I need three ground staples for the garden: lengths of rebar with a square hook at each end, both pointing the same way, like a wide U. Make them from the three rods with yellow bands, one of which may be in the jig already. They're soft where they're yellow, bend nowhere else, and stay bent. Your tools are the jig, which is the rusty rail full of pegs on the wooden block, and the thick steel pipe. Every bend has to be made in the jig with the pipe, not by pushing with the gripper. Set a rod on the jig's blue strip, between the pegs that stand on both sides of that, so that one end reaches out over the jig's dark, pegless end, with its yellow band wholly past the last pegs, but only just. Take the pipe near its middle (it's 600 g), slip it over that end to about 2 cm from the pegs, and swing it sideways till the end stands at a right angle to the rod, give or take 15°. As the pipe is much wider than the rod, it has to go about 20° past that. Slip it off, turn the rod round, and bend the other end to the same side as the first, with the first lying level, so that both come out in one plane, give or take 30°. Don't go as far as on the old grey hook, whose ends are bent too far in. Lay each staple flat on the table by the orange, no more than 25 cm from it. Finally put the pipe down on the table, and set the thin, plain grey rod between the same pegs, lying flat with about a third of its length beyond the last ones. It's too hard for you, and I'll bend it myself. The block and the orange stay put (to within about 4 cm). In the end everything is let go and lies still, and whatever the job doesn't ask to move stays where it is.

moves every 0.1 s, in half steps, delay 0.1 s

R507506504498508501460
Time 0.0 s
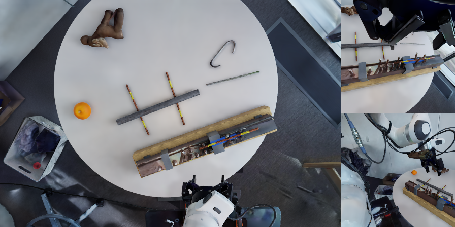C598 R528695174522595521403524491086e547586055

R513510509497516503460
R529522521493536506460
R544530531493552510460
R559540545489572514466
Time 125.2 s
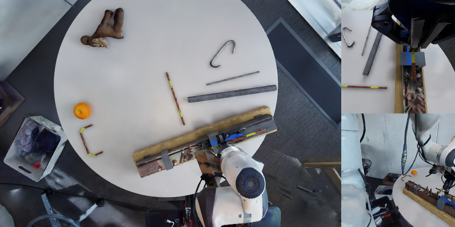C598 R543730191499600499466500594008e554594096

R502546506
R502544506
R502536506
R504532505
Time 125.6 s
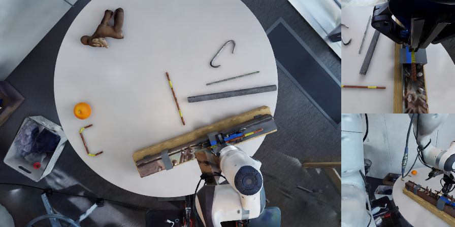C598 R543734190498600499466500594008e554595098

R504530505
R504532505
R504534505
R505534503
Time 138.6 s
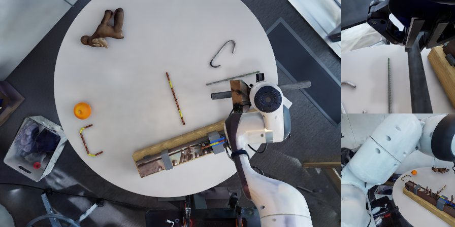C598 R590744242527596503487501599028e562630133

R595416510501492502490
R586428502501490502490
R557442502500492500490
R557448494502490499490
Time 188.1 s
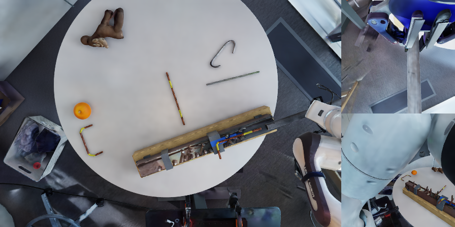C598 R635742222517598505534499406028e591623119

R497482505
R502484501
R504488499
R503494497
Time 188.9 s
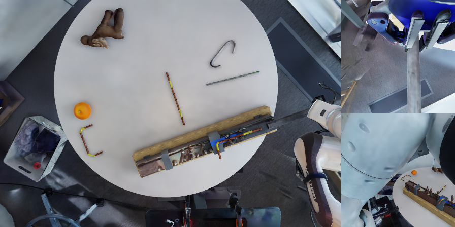C598 R635740223517598506534500406028e591623118

R496504495
R497504497
R499502496
hold
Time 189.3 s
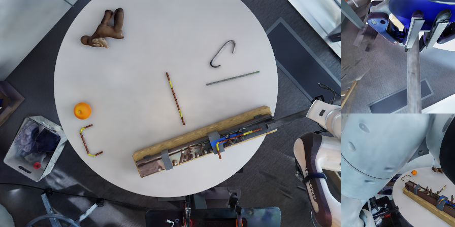C598 R635740223517598506534499406028e591623118

hold
hold
R493508498
R486516496
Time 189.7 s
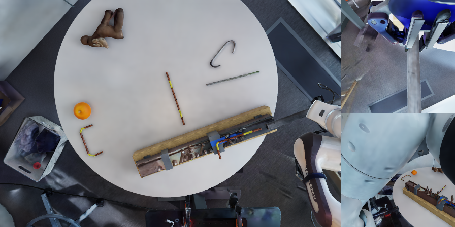C598 R635740223516599505535499406028e591623118

R475516493
R466512491
R455504490
R449498488
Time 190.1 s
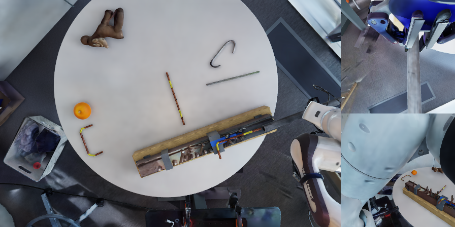C598 R631743221514599504536498407028e591622118

R445492483505504496490
R442488481505504494490
R451488475505508494490
R457488469505512494490
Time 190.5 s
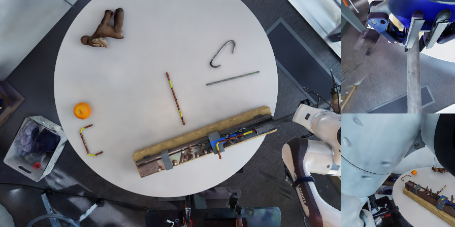C598 R622743218513599504536499407028e588619116

R479488458504522493490
R498488451504532493490
R511488445504538493490
R519490442504540493490
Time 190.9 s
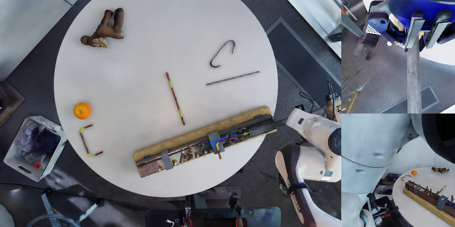C598 R619743212514599502525498403028e586614114

R517490443504540493490
R512488442505542494490
R507490440505542494490
R505490438505542494490
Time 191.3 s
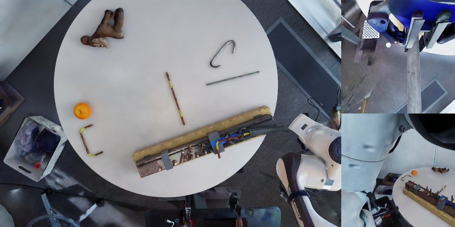C598 R622743202515599498504497400028e584610110

R501488439507542494490
R499488440507542494490
R497486434505540494490
R495486433505542494490
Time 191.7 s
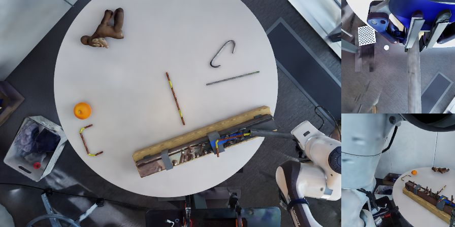C598 R621743193515599495485498401028e582606107

R491486434503542495490
R489486434505542494490
R485486436505542494490
R483486436505542494490
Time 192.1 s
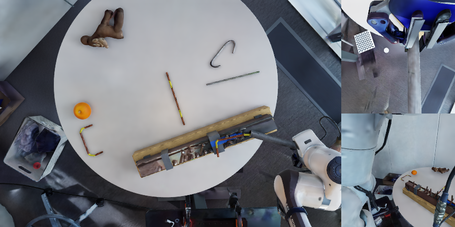C598 R619743183514599492466497406028e580603103

R480486439505544494490
R478486440505544494490
R475486443505544494490
R473486445505544494490
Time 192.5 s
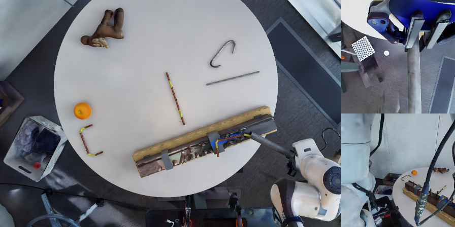C598 R616743174512599489451496413028e577600100

R470486448504544493490
R468486449504544493490
R467486451507544494490
R464486454507544494490
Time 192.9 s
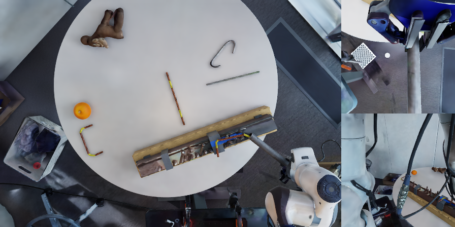C598 R610743166511598485435496424028e574596096

R462486457507544494490
R461486459507544494490
R457486460505544494490
R453486462505544494490
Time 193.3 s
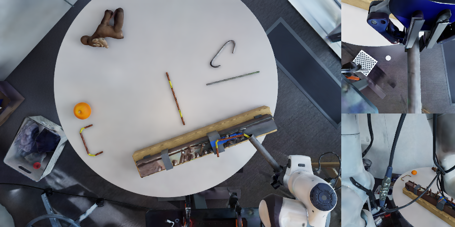C598 R603743158508598484420496440028e570594092

R452486464505544494490
R448486465505544494490
R447486468505544494490
R443486471505544494490
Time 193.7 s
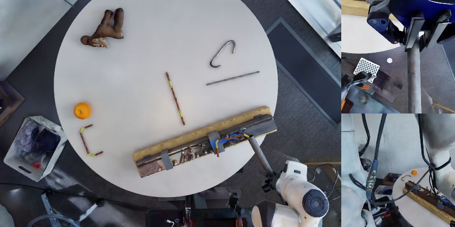C598 R596743153505598482411497455028e567592089

R438486472505546494490
R431486472505548494490
R429486477503548495490
R430488481503546495490
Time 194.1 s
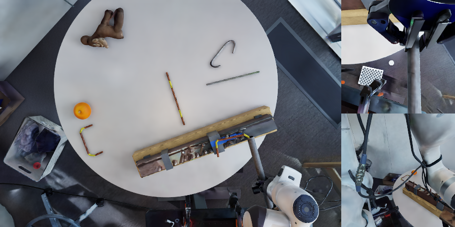C598 R587743149502598481403497475028e563590086

R437488485503540495490
R456488492503528495490
R463488494503524495490
R467488495503522495490
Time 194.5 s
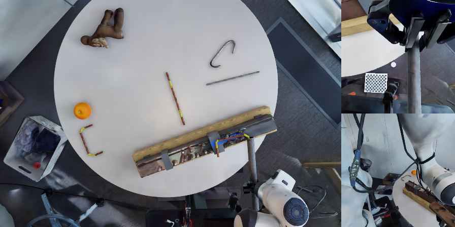C598 R579742147500598481400498490028e561589084

R468490497503522495490
R470490496503520497490
R472490498503518497490
R474490497503518497490
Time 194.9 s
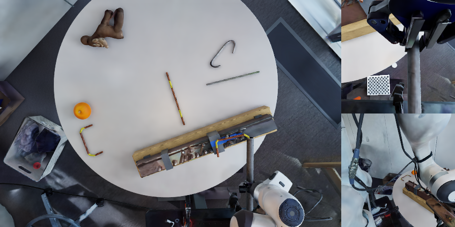C598 R576742147498598481400498498028e560589084

R474490497503518495490
R474490497501516496490
R479490498501514496490
R485490498501510498490
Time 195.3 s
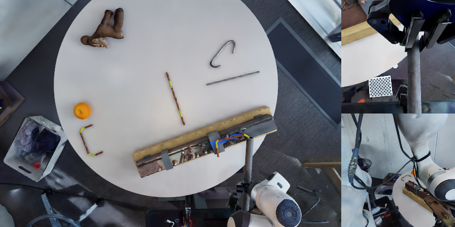C598 R573742147498598482400499503028e559589083

R489490499501508498490
R489490499501508498490
R491490498501508498490
R491490498501508498490
